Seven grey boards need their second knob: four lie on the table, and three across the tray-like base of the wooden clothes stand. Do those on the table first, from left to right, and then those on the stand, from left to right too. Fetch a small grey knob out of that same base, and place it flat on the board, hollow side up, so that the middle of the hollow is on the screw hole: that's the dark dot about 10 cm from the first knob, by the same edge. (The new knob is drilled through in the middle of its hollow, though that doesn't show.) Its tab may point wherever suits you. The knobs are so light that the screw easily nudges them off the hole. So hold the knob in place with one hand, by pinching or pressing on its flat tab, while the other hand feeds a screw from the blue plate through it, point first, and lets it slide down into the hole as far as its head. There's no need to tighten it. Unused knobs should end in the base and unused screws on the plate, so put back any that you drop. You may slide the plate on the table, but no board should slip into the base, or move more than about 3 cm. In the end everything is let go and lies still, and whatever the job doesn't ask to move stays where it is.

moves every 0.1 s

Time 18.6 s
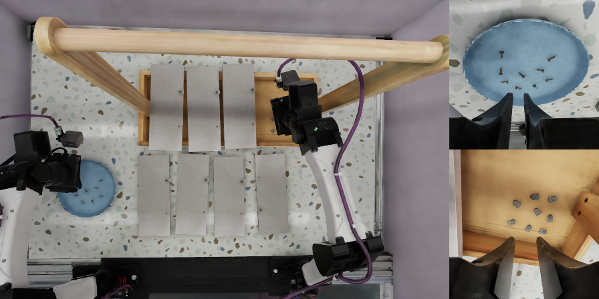C587 R556705272495595531596496529026 L404711226500600498600500490015

R486508482482480499500 L489509514501510500500
R488511482485484500500 L490510514501510500500
R489513483487488501500 L490511514502509500500
R491516483489492501500 L492511515502508500500
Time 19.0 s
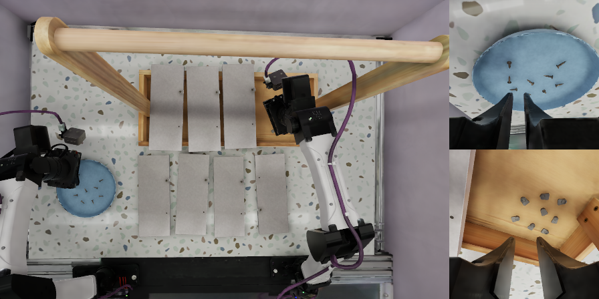C587 R554707271493597521591498542026 L401714228500600495598499482015

R492517487491494502500 L493512514503507500500
R492520490494496502500 L495512512503505500500
R492521492495497502500 L496511511503503500500
R493520492495498502500 L497508509503502500500
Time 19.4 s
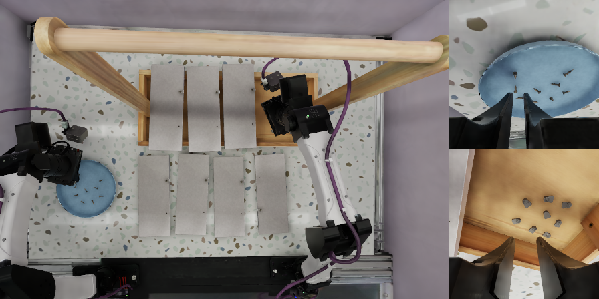C587 R554710270493598519590498544026 L400717230500600496597499478015

R493522491495498502500 L498508507
R493523490494498502500 L499507506
R493524489494498502500 L500507505
R493520490494498502500 L500507504
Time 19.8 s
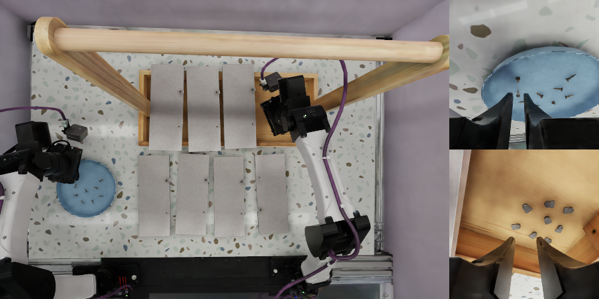C587 R554713271493598519590498544026 L399718231500600497597499477015

R493520490495498502500 L500508502
R493520490495498502500 L500509502
R493519489494498502500 L501509501
R493516489494498502500 L501509500
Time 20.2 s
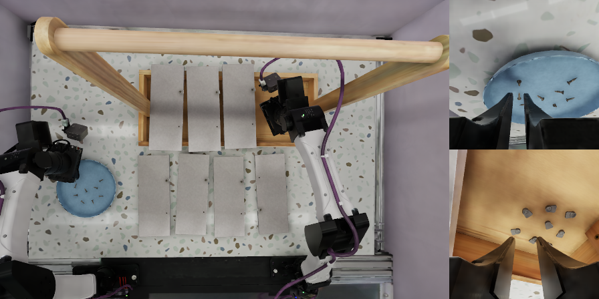C587 R554716271493598519590498544026 L399718232500600498597500477015

R493515489494498502500 L501508500
R493514489495498502500 L501508499
R493512489495498502500 L502508498
R493512488495498502500 L502507498
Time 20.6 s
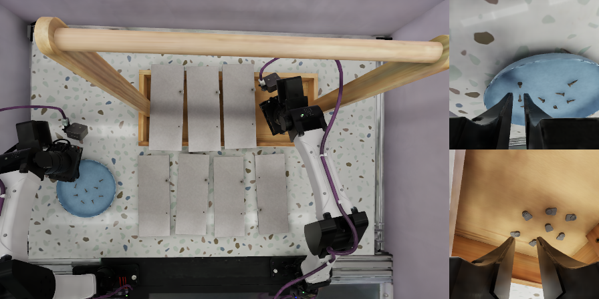C587 R554717271493598519590498544026 L399719232500600498597500477015

R493511488494498502500 L501507498
R493511487494498502500 L501505498
R494510488495498502500 L501503499
R496508490495499501500
